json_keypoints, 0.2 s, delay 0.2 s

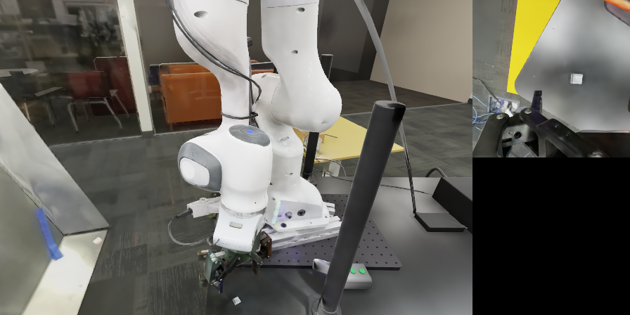R 115 229 64, 6 6 -100, -86 -51 -8, 88. Camera 114 581 556, 1 -88 -47, -100 -1 0
{"arm": {"points": [107.5, 222.1, 183.2, 161.3, 256.3, 68.2, 69.0, 201.7, 59.2]}}

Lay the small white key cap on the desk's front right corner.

{"arm": {"points": [110.5, 224.3, 179.5, 146.7, 247.8, 62.6, 88.7, 213.6, 57.3]}}
